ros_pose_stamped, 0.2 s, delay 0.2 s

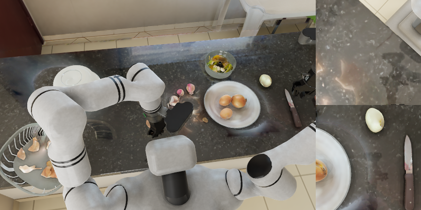R 273 -478 163, 0 -1 -100, -12 -99 1, 20. L 229 11 97, 6 -13 -99, -70 70 -14, 7. Camera -137 69 883, 52 -7 -85, -13 -99 0
right_pose: {position: {x: 0.2725, y: -0.4780, z: 0.1632}, orientation: {x: 0.998, y: -0.062, z: -0.002, w: 0.003}}
right_gripper: {position: 0.0201}
left_pose: {position: {x: 0.2290, y: 0.0114, z: 0.0970}, orientation: {x: -0.379, y: 0.922, z: -0.074, w: 0.004}}
left_gripper: {position: 0.0067}

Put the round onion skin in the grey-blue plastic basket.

right_pose: {position: {x: 0.2726, y: -0.4781, z: 0.1632}, orientation: {x: 0.998, y: -0.062, z: -0.002, w: 0.003}}
left_pose: {position: {x: 0.2263, y: 0.0762, z: 0.0985}, orientation: {x: -0.399, y: 0.915, z: -0.064, w: 0.001}}
left_gripper: {position: 0.0000}
